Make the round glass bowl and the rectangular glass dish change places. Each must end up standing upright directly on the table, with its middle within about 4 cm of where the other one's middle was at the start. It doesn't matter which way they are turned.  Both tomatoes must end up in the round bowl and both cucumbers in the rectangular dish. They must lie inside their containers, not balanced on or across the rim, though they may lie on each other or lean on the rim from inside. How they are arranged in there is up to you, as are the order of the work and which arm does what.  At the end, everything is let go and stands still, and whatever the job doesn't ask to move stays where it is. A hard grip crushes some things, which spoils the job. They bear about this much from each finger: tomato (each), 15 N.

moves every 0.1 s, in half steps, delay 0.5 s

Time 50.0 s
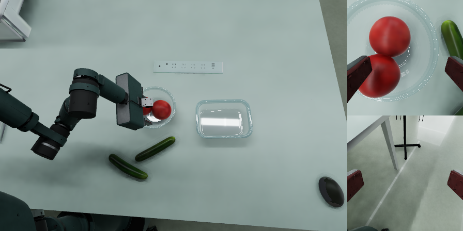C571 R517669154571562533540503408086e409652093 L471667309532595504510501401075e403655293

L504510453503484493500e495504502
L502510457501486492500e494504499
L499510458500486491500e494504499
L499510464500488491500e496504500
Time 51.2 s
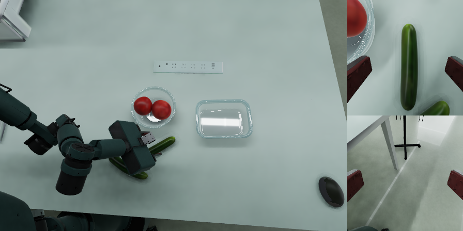C571 R517669154571562533540503408086e409652093 L475672282539589522548501412075e400657294

L500512500498500499480
L501524498498500499480
L499528497500500500492e474510480
L498528499e469510471
L498528499
L500528500
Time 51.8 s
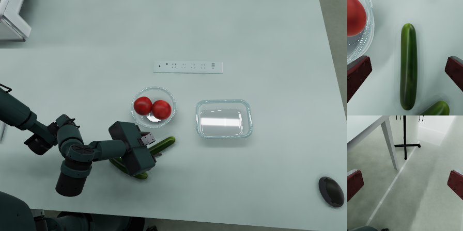C571 R517669154571562533540503408086e409652093 L475673282539589522548501412069e400657294

L500526500
L501526498e472506474
L501528498e471506467
L499528497
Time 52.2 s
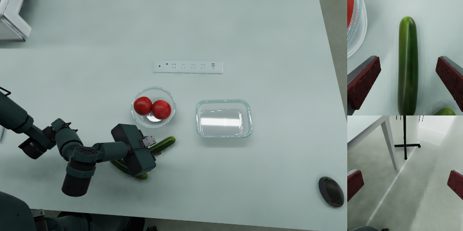C571 R517669154571562533540503408086e409652093 L475678281540589522548500412056e395659291

L498516499
L500514500500502500490
L500520500500502500490e479502478
L500518500500500500495e477500468
